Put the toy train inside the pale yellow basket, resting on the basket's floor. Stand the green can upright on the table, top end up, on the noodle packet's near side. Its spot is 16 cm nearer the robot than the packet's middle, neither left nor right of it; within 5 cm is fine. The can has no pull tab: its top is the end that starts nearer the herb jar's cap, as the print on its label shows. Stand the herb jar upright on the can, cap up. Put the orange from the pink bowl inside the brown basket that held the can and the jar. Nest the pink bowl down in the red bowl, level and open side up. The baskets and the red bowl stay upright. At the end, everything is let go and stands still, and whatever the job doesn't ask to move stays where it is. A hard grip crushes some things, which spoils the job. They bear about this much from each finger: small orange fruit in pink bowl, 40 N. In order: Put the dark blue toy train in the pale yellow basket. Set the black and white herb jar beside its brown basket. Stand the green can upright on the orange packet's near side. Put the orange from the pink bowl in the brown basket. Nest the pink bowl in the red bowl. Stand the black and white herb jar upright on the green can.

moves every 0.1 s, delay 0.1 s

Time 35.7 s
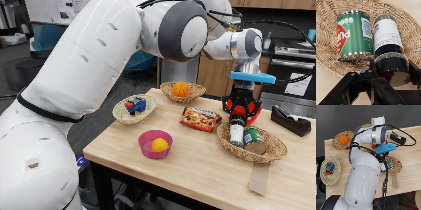C529 R579604396483585449404499529049e504513354

R499452500
R501442500
R503438500502498498490
R510442492508499495490
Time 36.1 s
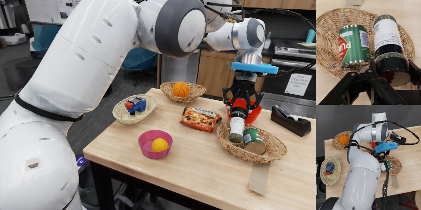C529 R578591395482584449405499532049e502509352

R516448483513500493490
R523459471518501491490
R527469462522502489490
R519481468517501491490
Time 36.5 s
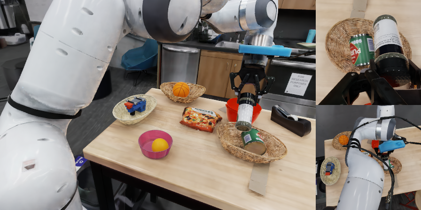C529 R584578390487592463407501536049e498501345

R516486467517501491490
R515489470518501489490
R519490469521501487490
R522489463523502486490
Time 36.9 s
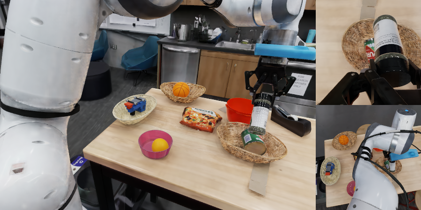C529 R591575381494598482409502542049e492492334

R522488459524502486490
R522488458524502485490
R522490460523502485490
R522492462522502484490
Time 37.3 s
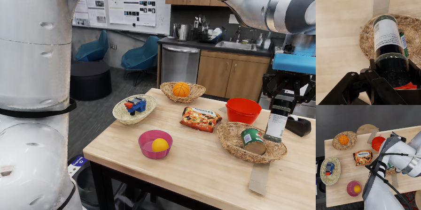C529 R599573369505600508412501548049e485486326

R522496463522502484490
R523499464522502484490
R521506466520502485490
R520513468517502486490
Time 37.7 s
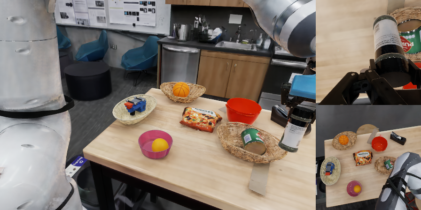C529 R606574359518593532416498554049e480483320

R515521477511501489490
R511528486506499491490
R509533494501498492490
R509536499499497493490
